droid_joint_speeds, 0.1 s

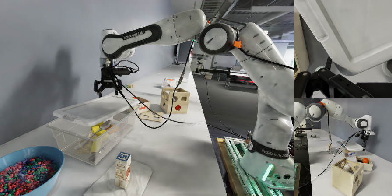R joints -2 42 -4 -67 3 109 33, 750 -61 101, 0 1 -100, 62 78 1, 87. Camera 365 617 354, 23 -93 -30, -96 -26 8

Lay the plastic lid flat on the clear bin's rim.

[0.03, 0.01, 0.03, 0.01, -0.01, -0.01, -0.06, 0.00]
